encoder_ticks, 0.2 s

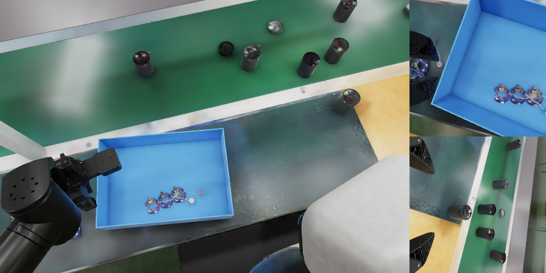R joints 32 -8 -60 -138 -1 44 77, 268 -451 218, 75 30 -59, 36 -93 -2, 92. L joints 100 91 82 -125 5 48 -65, 335 431 144, -1 1 -100, -98 -19 0, 24. Camera 139 166 966, 33 -8 -94, -25 -97 0
2408,1961,1370,478,2038,2545,2928,92,3181,3081,2986,630,2101,2592,1307,24

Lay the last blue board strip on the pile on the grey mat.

2408,1961,1370,478,2038,2545,2928,92,3177,3085,2990,617,2102,2601,1303,24
